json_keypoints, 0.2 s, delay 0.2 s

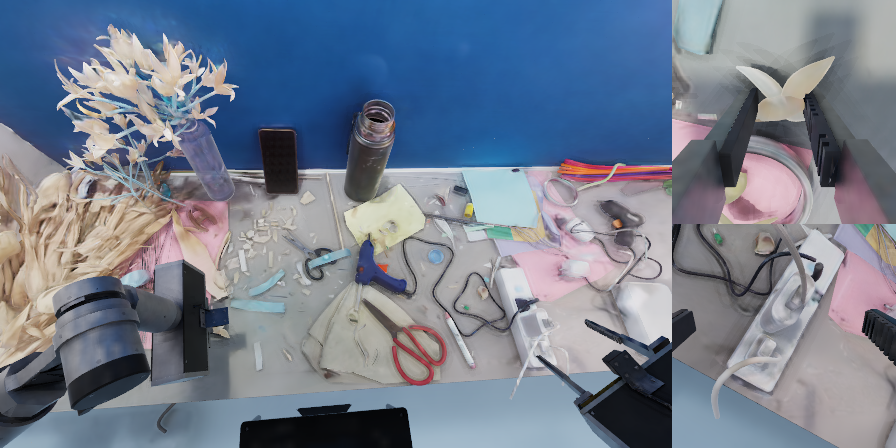R 309 -393 134, 57 1 -82, 49 -81 32, 92. L 379 208 28, 1 -7 -100, -99 -17 0, 24. Camera 306 22 622, 43 -8 -90, -7 -100 6
{"right": {"points": [240.6, -395.2, 232.5, 281.6, -348.1, 115.7, 336.4, -438.8, 152.1]}, "left": {"points": [377.9, 217.2, 147.7, 357.9, 204.6, 28.0, 401.1, 212.0, 28.1]}}

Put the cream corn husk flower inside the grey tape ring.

{"right": {"points": [240.8, -395.1, 232.6, 281.6, -348.0, 115.8, 336.5, -438.7, 152.1]}, "left": {"points": [378.2, 217.2, 156.2, 370.2, 206.6, 36.5, 389.9, 209.9, 36.5]}}
